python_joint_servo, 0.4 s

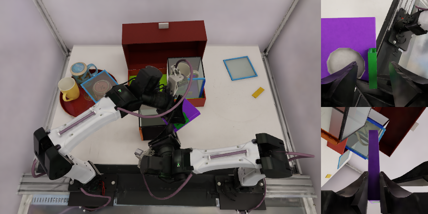R joints 90 89 62 -37 65 -51, 167 -13 210, 91 17 -38, 27 44 86, 17. L joints -49 84 81 -33 29 -14, 188 -47 272, 7 -83 -56, -80 -38 46, 51. Camera -174 9 981, 49 2 -87, 1 -100 -1
right.servo_j([1.569, 1.547, 1.085, -0.649, 1.143, -0.887])
right.gripper.move(0.017)
left.servo_j([-0.859, 1.463, 1.422, -0.582, 0.502, -0.250])
left.gripper.move(0.051)

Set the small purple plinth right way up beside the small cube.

right.servo_j([1.569, 1.547, 1.085, -0.650, 1.141, -0.887])
right.gripper.move(0.000)
left.servo_j([-0.872, 1.465, 1.406, -0.568, 0.489, -0.253])
